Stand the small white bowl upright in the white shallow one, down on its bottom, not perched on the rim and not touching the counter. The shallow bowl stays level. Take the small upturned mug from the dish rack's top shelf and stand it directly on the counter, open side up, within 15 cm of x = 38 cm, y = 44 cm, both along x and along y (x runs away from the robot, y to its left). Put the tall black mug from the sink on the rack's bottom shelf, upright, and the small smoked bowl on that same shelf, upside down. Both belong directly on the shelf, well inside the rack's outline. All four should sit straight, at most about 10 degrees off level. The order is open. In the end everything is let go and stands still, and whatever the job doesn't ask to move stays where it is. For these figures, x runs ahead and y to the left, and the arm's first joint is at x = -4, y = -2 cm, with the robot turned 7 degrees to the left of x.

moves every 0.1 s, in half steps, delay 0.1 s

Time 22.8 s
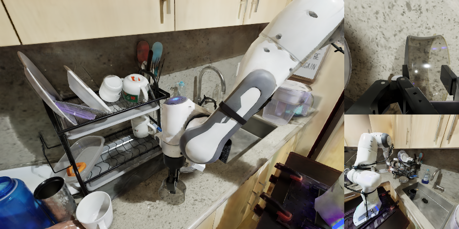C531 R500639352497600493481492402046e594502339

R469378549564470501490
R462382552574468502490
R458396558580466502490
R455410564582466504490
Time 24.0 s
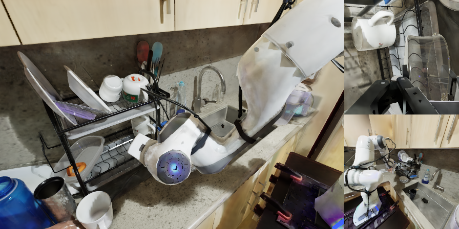C531 R475619378471556577521583448046e586508326

R471478511515498510490
R481470506511500509490
R489470505509500509490
R494476503507500509490
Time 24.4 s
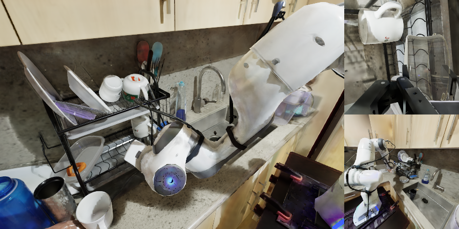C531 R471620380468551580521586454046e582512324

R498482500505500507490
R500490498
R502494500
R504498500
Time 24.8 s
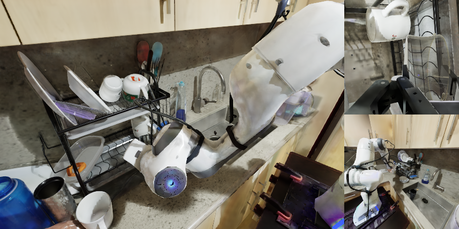C531 R470617380467547582518588456046e583512323

R504500502
R504500500
R504502500
R504502498
R504502498
R504502498
R504502498
R504502498
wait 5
R486502519
R472508537
R449514563
